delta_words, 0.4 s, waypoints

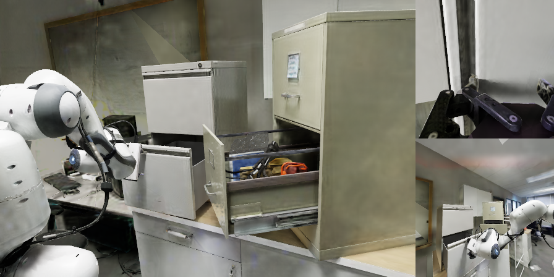R -292 363 1132, 44 35 83, -17 94 -30, 88. Camera 634, -1 23 97, 100 6 0

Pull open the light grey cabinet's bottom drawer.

R left 28 down 31 near 47 tipnear 3 tipleft 1 close 1
